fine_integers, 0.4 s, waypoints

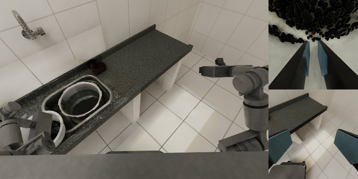R 534 -388 353, 74 1 -67, 2 -100 1, 82. L 348 458 43, 12 -43 -89, 97 26 1, 14. Base. Camera 77 -2 816, 59 0 -81, -1 -100 -1
53397,-38803,35342,28720,398,12682,8200,34784,45762,4265,16721,21711,-3923,1406,0,0,0

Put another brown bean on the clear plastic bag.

53379,-38811,35331,28724,395,12672,8200,34483,46300,3602,16511,21493,-4230,1241,-18,0,-3
